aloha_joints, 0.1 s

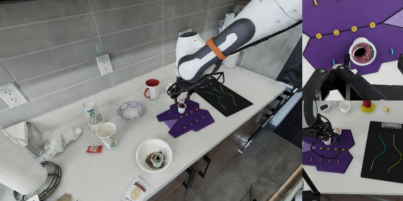R joints 3 23 5 -115 -6 140 25, 604 77 106, 1 -3 -100, 24 97 -2, 70. Camera 159 500 631, 67 -35 -65, -51 -86 -6
[0.052, 0.406, 0.082, -2.009, -0.107, 2.442, 0.438, 0.80]

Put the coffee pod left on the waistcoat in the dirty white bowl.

[0.021, 0.436, 0.094, -1.972, -0.079, 2.417, 0.378, 0.80]
